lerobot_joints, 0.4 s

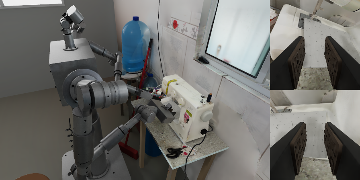R joints 84 -112 -97 -118 -3 49 15, 448 -193 142, 83 19 -52, 13 -98 -15, 21. L joints 30 97 -4 -95 11 88 -131, 435 -38 135, 85 -26 -45, -6 -91 41, 24. Camera -45 -804 821, 31 77 -56, 93 -38 0
{"right_j1.pos": 84.2, "right_j2.pos": -112.1, "right_j3.pos": -96.7, "right_j4.pos": -117.9, "right_j5.pos": -2.9, "right_j6.pos": 48.5, "right_j7.pos": 14.7, "right_grip.pos": 27, "left_j1.pos": 30.0, "left_j2.pos": 97.2, "left_j3.pos": -3.9, "left_j4.pos": -95.3, "left_j5.pos": 10.9, "left_j6.pos": 88.1, "left_j7.pos": -131.3, "left_grip.pos": 30}

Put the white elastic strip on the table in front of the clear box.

{"right_j1.pos": 81.7, "right_j2.pos": -112.2, "right_j3.pos": -98.0, "right_j4.pos": -120.4, "right_j5.pos": -3.5, "right_j6.pos": 48.8, "right_j7.pos": 14.8, "right_grip.pos": 35, "left_j1.pos": 30.0, "left_j2.pos": 97.4, "left_j3.pos": -3.8, "left_j4.pos": -97.6, "left_j5.pos": 11.2, "left_j6.pos": 90.1, "left_j7.pos": -131.0, "left_grip.pos": 31}
